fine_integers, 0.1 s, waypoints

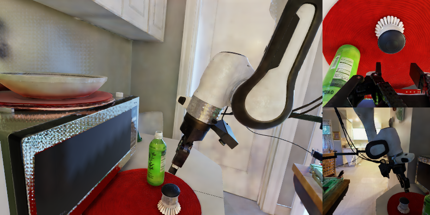R 536 41 154, 33 2 -94, -9 100 -1, 49. Camera 440 497 428, 31 -93 -21, -94 -33 7
53568,4069,15417,-1254,28015,103,4858

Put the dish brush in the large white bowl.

54891,4515,14588,-1125,27897,246,4822
